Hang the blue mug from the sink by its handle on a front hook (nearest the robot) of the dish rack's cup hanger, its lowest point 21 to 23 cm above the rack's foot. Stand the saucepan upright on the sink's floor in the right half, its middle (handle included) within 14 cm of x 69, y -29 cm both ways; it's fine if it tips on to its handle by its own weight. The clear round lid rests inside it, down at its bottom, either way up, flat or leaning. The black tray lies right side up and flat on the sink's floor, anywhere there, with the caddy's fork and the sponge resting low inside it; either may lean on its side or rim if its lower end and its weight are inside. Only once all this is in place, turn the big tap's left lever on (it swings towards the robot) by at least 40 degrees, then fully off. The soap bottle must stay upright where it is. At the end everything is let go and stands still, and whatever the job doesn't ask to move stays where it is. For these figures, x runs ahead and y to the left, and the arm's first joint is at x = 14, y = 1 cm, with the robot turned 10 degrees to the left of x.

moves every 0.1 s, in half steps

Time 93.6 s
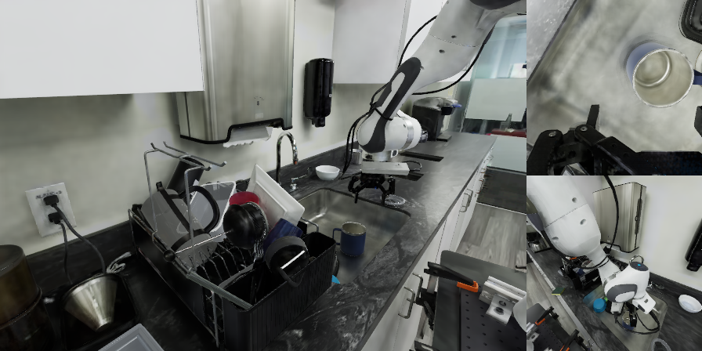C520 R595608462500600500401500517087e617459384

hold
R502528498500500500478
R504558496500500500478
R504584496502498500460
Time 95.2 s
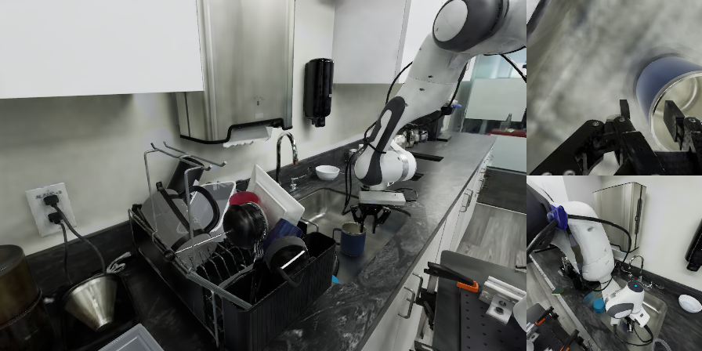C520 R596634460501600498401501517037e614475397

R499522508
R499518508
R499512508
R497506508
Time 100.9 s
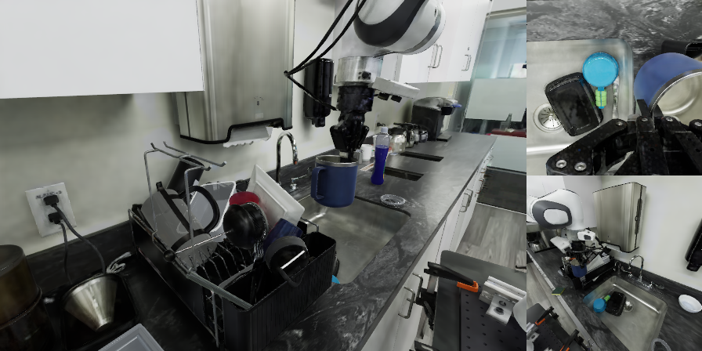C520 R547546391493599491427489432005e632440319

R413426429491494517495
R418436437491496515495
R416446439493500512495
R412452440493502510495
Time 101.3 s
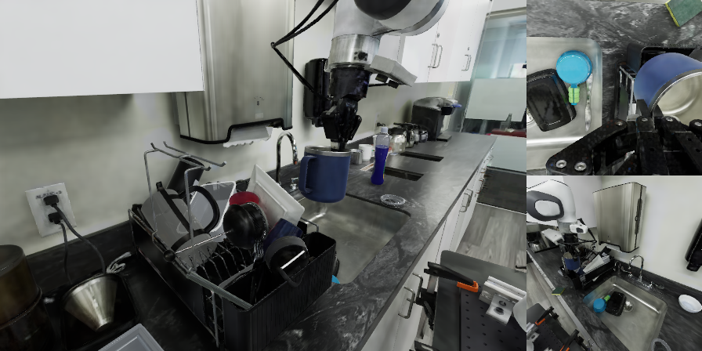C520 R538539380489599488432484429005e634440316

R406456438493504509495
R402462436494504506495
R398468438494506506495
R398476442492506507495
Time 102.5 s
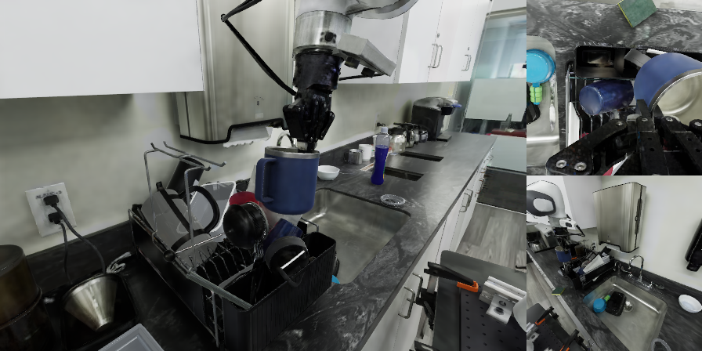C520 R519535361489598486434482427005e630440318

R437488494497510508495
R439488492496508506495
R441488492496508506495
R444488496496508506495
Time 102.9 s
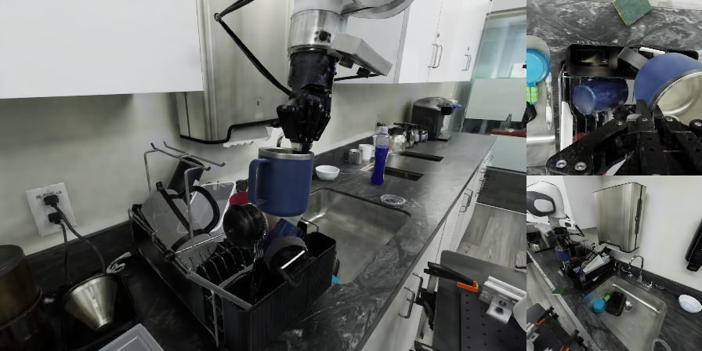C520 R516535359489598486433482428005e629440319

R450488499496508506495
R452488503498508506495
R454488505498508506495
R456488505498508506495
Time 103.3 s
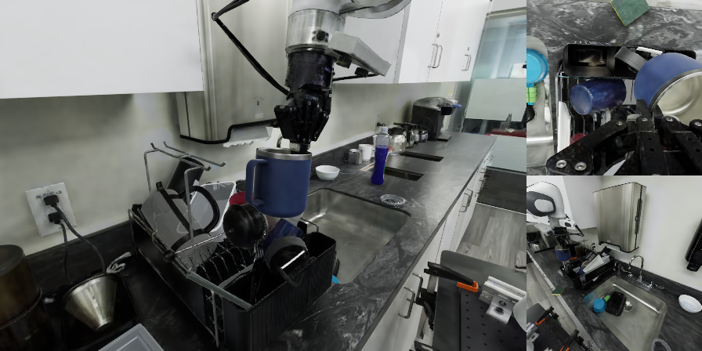C520 R515535359489598485433482428005e628439320

R456488505498508506495
R464490504498506506495
R474496504
R488498503
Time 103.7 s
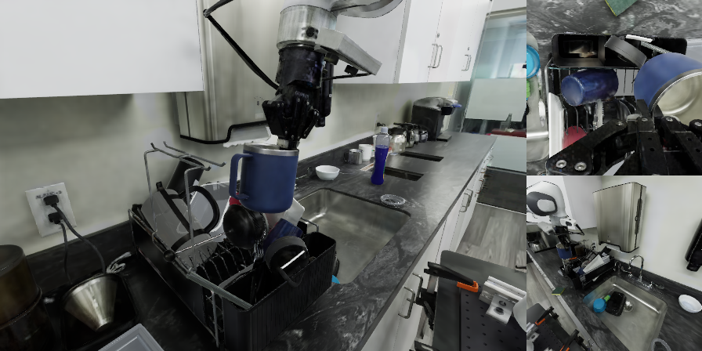C520 R510533359486598485432479430005e627439322

hold
hold
R504498502
R504498502
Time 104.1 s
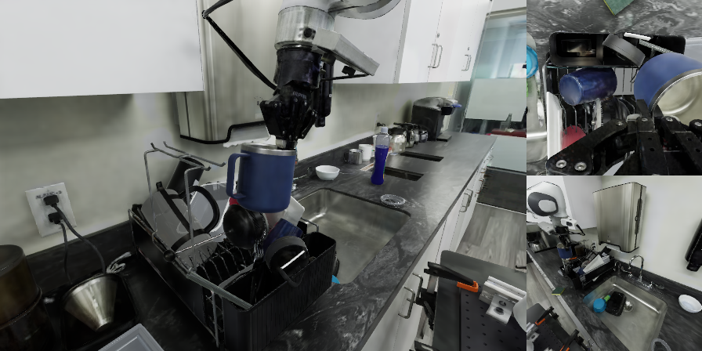C520 R510533359485598485431479431005e626439323

R504498500
R504500500
R506500502
R506500502
R506500502
R506500502
R487500519
R470500536
R455504547
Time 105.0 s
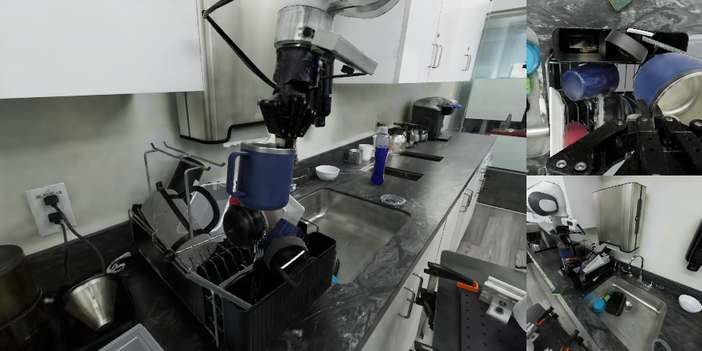C520 R509533361485598486432480430005e626439323

R441510554496500500495
R439528546485500509495
R438544538477500516495
R449558519468498526495
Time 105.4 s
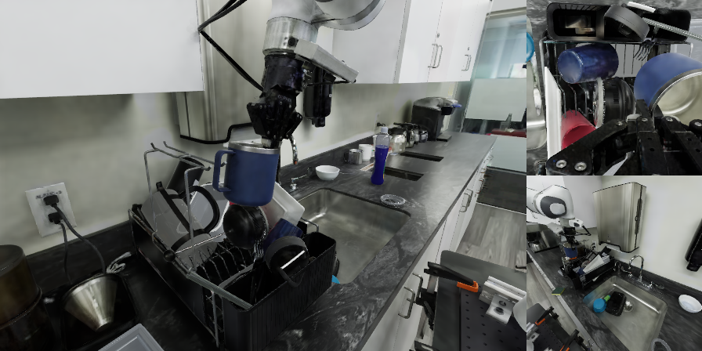C520 R502536368481597483432474432005e620439330

R460560503460496533495
R469560490458496537495
R477558485460498539495
R483542487472498528495
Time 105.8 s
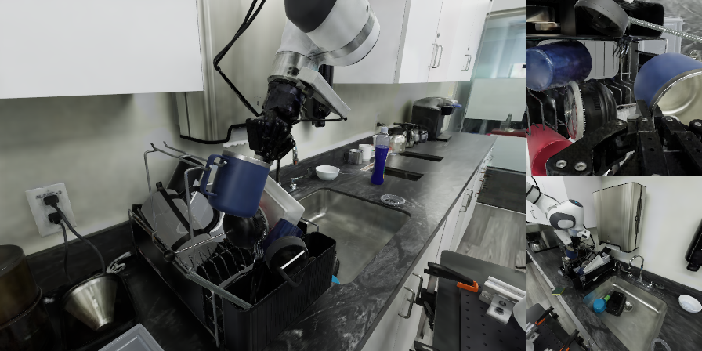C520 R498544367466587464438450439005e616440336

R485536487476498526495
R481528485476498526495
R479526483476500528495
R485522491481500521495
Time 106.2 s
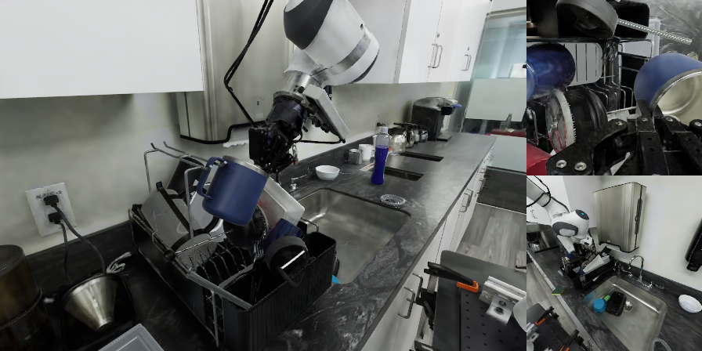C520 R496548365457578455445438445005e614441339

R488522493485500519495
R485518491485500517495
R485516489483500519495
R485516489483500519495
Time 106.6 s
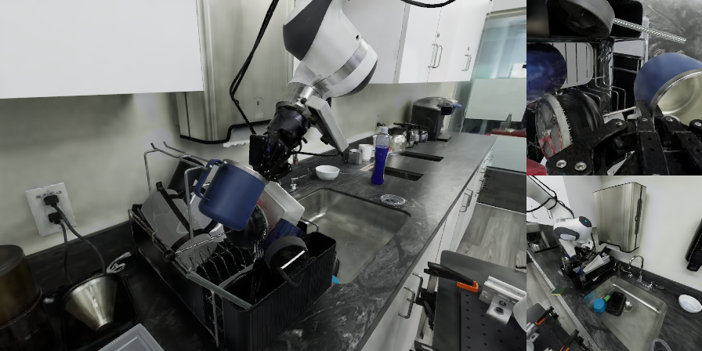C520 R495551364452573451449431448005e612441342

R487518489481500519495
R489514491483500517495
R493512490487498511495
R495508490491498509495
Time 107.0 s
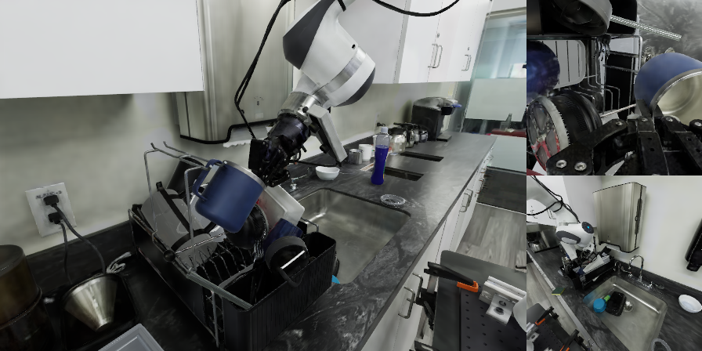C520 R494552364448568448452426452005e611442344

R497504490492498507495
R495504490492498507495
R497504490492498507531
R497504490492498505531
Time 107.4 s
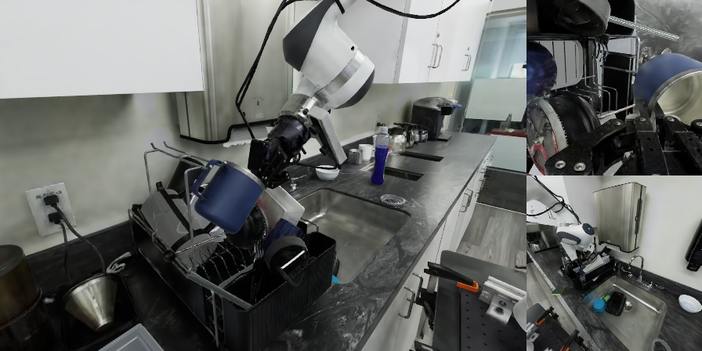C520 R493553363447566446454424453012e611442345

R500502494494498502528
R500502498498500500519
R498502500500500500509
hold
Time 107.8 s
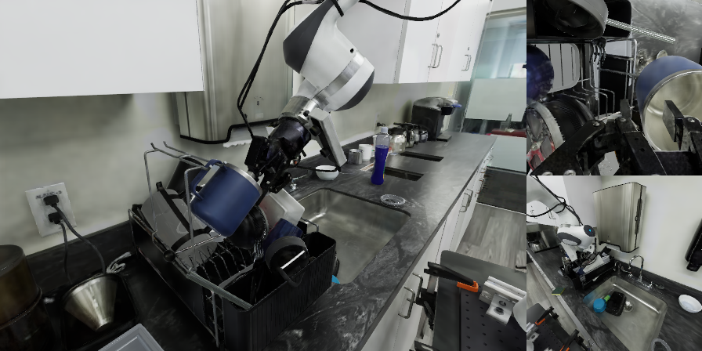C520 R494553363446564445455423454036e610442345

hold
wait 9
R513488513
R526474526
R547450545
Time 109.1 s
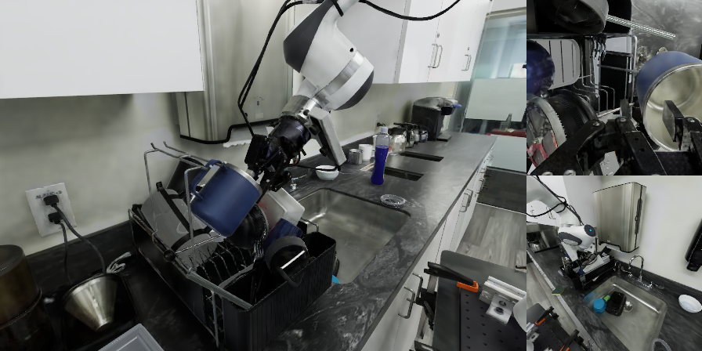C520 R494552365445564446455423455036e611442345

R570430558
R588436560505496492505
R600450556509498485505
R597466544511498481500
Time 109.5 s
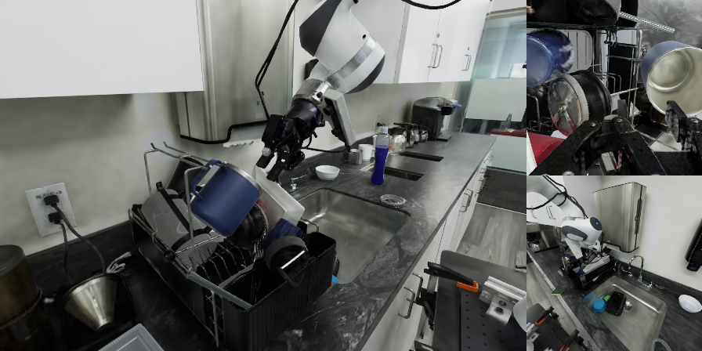C520 R503544377446566447455425452041e616441343

R600484534510498475505
R604498529512500473505
R606506529512500471500
R608508529514500471506
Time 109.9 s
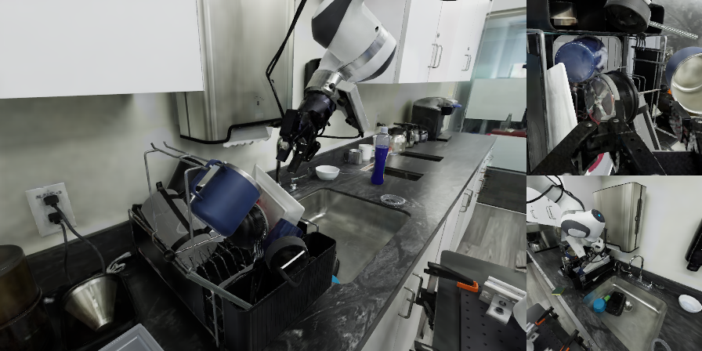C520 R514544384454575452449433446047e619440340

R610508531514502471506
R604506527512502473500
R585502515509502479500
R575502509507502482506
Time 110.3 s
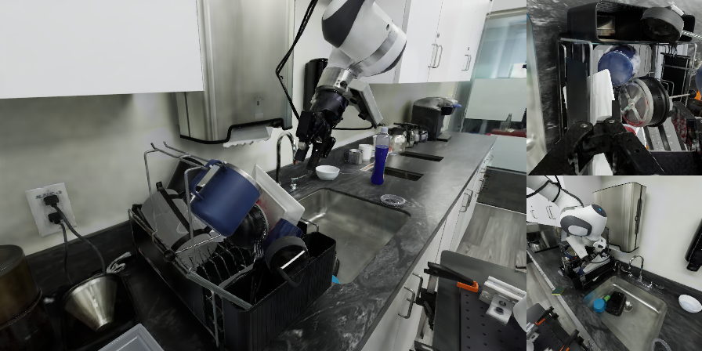C520 R524546391461581457443442442053e621439338

R571502505507502482506
R567502506507502482500
R562500504507502482500
R556498500505502484500
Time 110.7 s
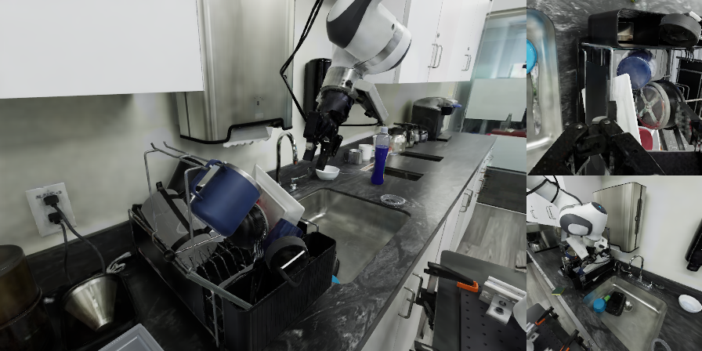C520 R529547393465585460441447439058e622439337

R552496499503502486500
R550496497503504488500
R550498497503504488500
R550498497503504488500
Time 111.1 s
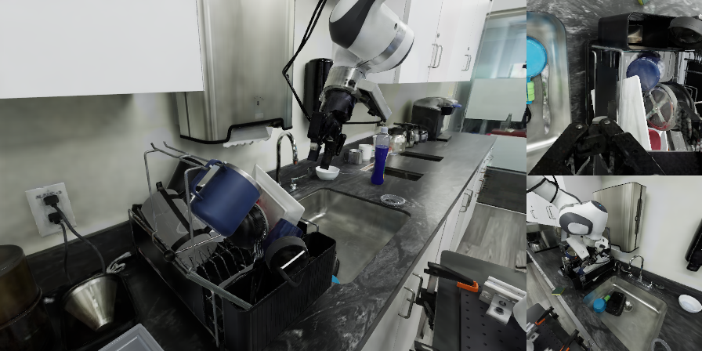C520 R533548395467586462439450438058e623439336

R548498495503504488500
R542496493501504488500
R535496490501502490500
R531494488501502490500
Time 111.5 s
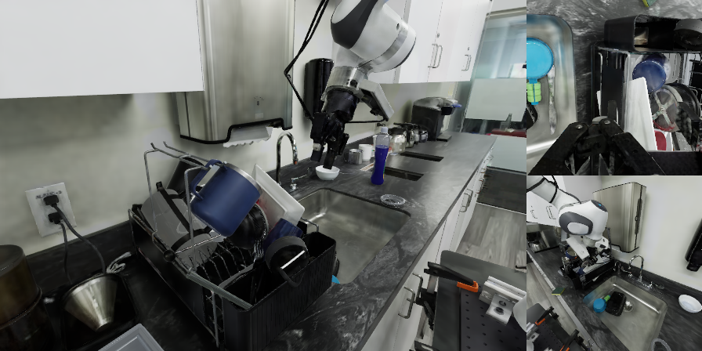C520 R534548396468587463439451438058e623439336

R531494488499502490500
R529494488499504492500
R525494488500502494500
R517496491
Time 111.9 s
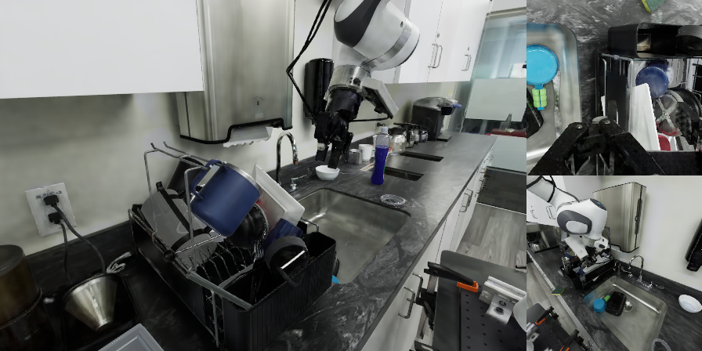C520 R537548395471588463437453438058e624439334

R510498493
R502500496
hold
R496502500
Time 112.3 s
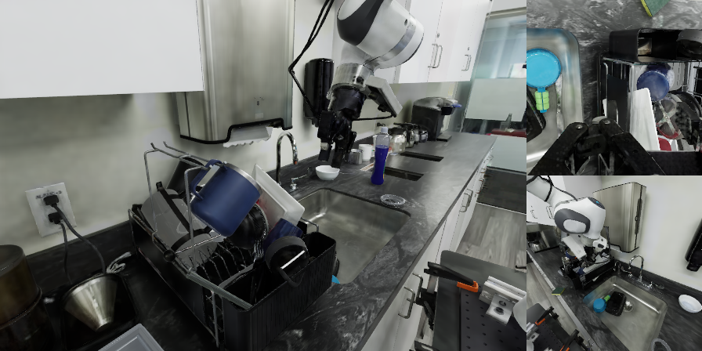C520 R539547394471588463436454438058e625439333

R496502502
R496502502
R496502502
R496502502
R496502502
R496502504
R496502504
R499510508502502498500e495500510
R502530524503502490500e486502527
R507560546507504482500e471506554
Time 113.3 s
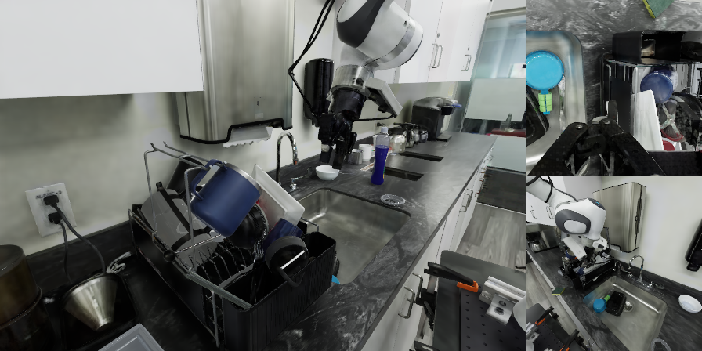C520 R540549395474590464435456438058e624439335

R507594572510506473500e453512585
R502628592514506467500e435524616
R497656604516506463500e421538643
R487678607518504463500e410556658
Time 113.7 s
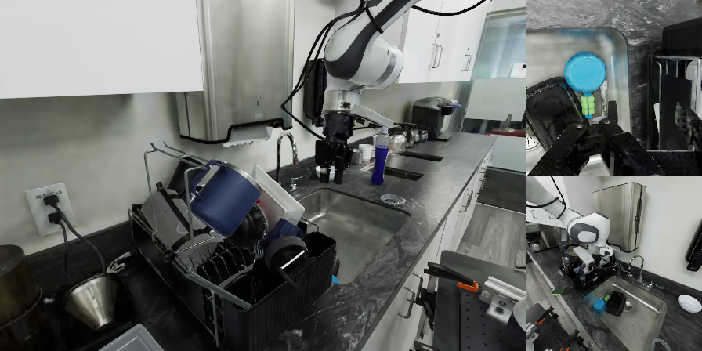C520 R544564405488595471427472437058e619441345

R477692604520500467500e407576666
R464700593520498475500e408592664
R453702577519496483500e414606656
R448694558515496489500e423616641
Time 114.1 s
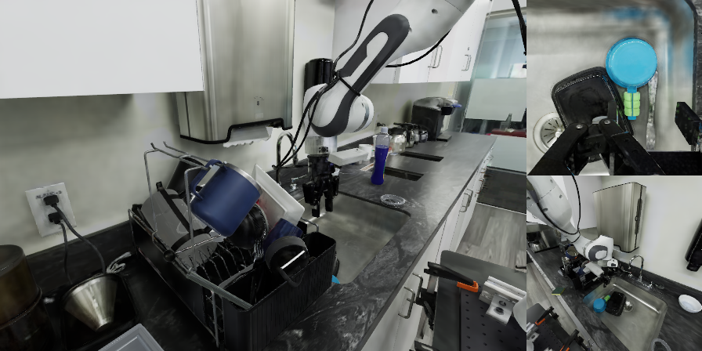C520 R543596419507599485426495433058e605453369

R444680540514496495500e434616623
R443656524510496499500e446608600
R447624513506496504500e461592577
R454582509504498506500e475566552
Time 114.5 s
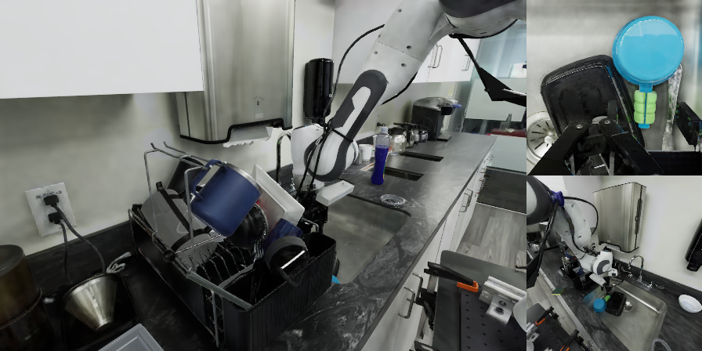C520 R539620421511599490428501430058e596467383

R464542508502500506500e488538529
R473514510502502506500
R477498510502502506500
R480492507
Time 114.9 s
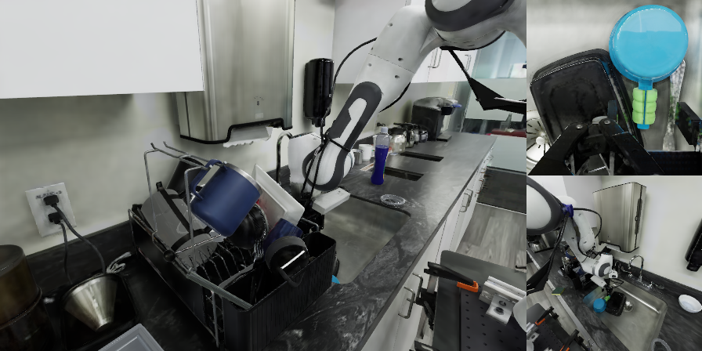C520 R537624422511599490428501430058e595471386

R482494505
R484496503
R488496503
R492498503
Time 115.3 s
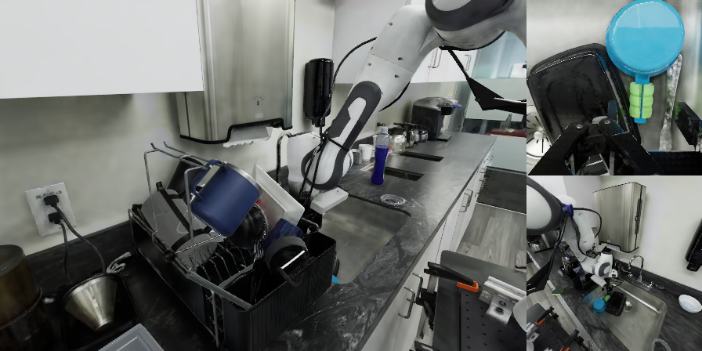C520 R535623422509599491428501431058e595471386

hold
hold
hold
hold
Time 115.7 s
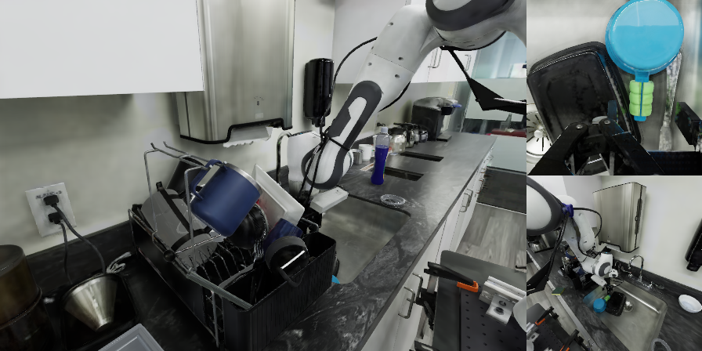C520 R535623423508599491428500431058e595471386

hold
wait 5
R496528498500500500492
R490558495500500500492
R488574493500500500495
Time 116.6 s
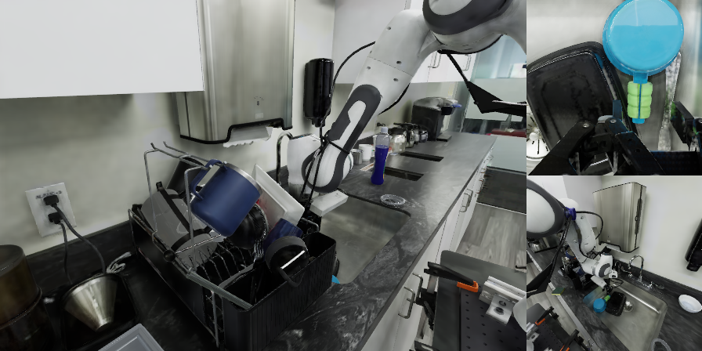C520 R534627422508599491428499431050e594474387

R484590495500500498495
R484592499502500498495
R484580503502500498495
R488570507
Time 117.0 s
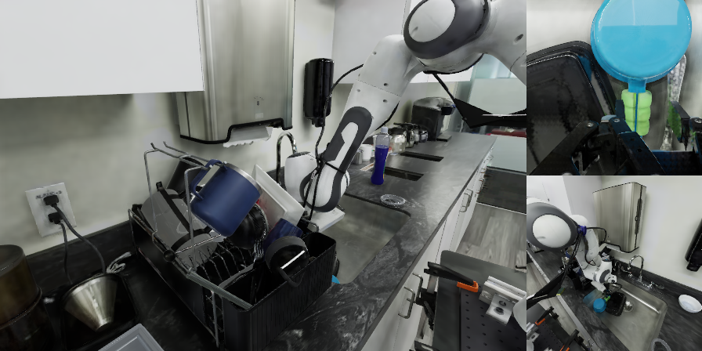C520 R532638420508599490428498431045e590482391

R493558509
R495544512
R497536512
R499530512
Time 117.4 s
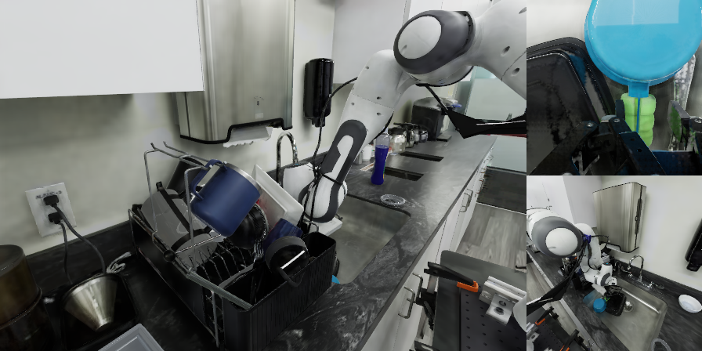C520 R531646420507599489428498431045e588488393

R499526510
R501524508
R501518508
R501516508
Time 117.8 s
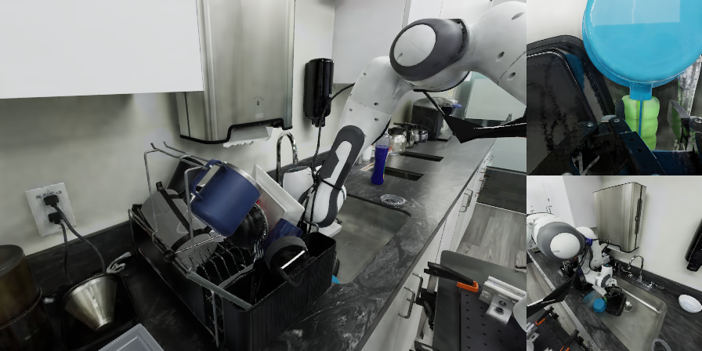C520 R531649420507599489428498431045e587491393

R501518508
R503518510
R503514508
R503508508
